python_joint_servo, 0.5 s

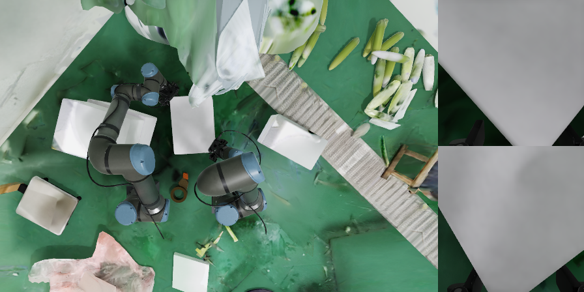R joints -70 -126 -158 24 112 -34, 295 -175 163, 5 42 -90, 83 -52 -20, 75. L joints -90 -137 -87 -68 79 129, 589 70 162, -39 -20 -90, -76 62 19, 76. Camera 452 -213 1565, -10 0 -99, 1 -100 0
right.servo_j([-1.219, -2.200, -2.749, 0.417, 1.959, -0.596])
right.gripper.move(0.075)
left.servo_j([-1.564, -2.394, -1.514, -1.180, 1.385, 2.249])
left.gripper.move(0.076)

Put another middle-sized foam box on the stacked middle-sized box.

right.servo_j([-1.213, -2.227, -2.742, 0.440, 1.957, -0.589])
right.gripper.move(0.076)
left.servo_j([-1.568, -2.395, -1.523, -1.170, 1.384, 2.246])
